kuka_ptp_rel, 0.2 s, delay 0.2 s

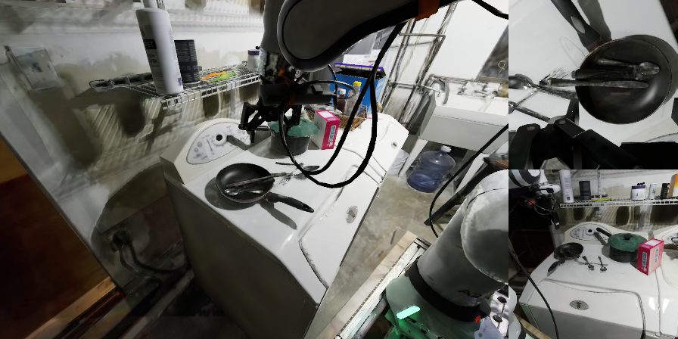R joints 4 -22 15 -133 1 120 40, 445 155 235, 13 -2 -99, 34 94 2, 88. Camera 83 476 483, 64 -49 -58, -60 -80 2

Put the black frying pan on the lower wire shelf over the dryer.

PTP_REL {A1 -2.26, A2 -2.87, A3 2.28, A4 -4.50, A5 3.46, A6 4.78, A7 12.68}
GRIP(77.4)
